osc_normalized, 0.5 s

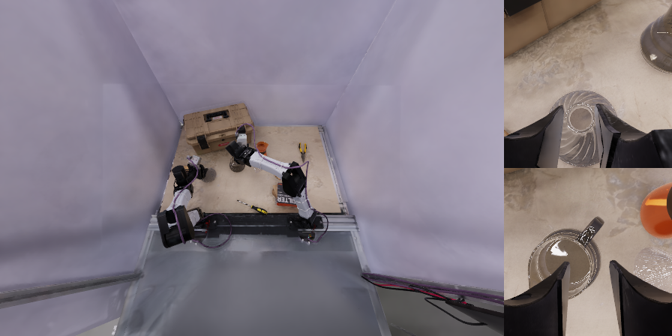R 383 71 136, 77 4 -64, 6 -100 1, 39. L 307 304 103, 87 -36 -34, -37 -93 3, 30. Camera -162 16 961, 48 -1 -88, 0 -100 1

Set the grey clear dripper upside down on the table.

[-0.002, 0.002, -0.007, -0.004, 0.004, 0.001, 0.09, 0.000, -0.002, -0.003, 0.000, -0.005, -0.003, 1.00]
